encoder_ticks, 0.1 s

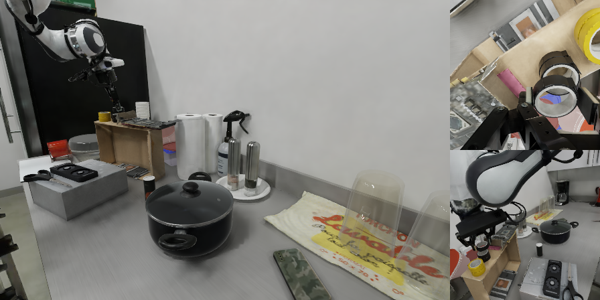R joints 27 43 14 -75 -26 123 64, 638 444 302, 21 -5 -98, 23 97 0, 48. Camera 270 -605 441, 68 67 -30, 71 -70 3
2359,2543,2210,1194,1755,3452,2781,48

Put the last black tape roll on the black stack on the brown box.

2372,2567,2203,1222,1768,3445,2775,8
